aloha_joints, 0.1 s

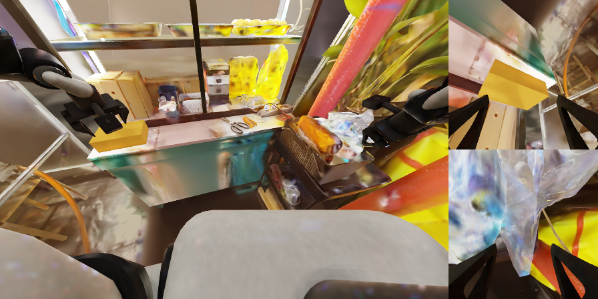R joints -96 90 -87 -109 74 61 3, 379 -449 143, 37 -31 -87, 20 -89 41, 71. L joints -89 87 -76 -93 -20 -39 -68, 413 445 163, 19 23 -95, -77 64 1, 90. Torso joints 403. Base. Camera 63 60 411, 70 0 -71, 0 -100 0
[-1.560, 1.525, -1.328, -1.632, -0.352, -0.673, -1.187, 0.99, -1.676, 1.577, -1.525, -1.911, 1.283, 1.057, 0.051, 0.79, 0.403, 0.000, 0.000, 0.000]

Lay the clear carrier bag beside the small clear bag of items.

[-1.560, 1.525, -1.328, -1.632, -0.352, -0.673, -1.187, 0.99, -1.664, 1.572, -1.529, -1.902, 1.282, 1.043, 0.054, 0.80, 0.403, 0.000, 0.000, 0.000]
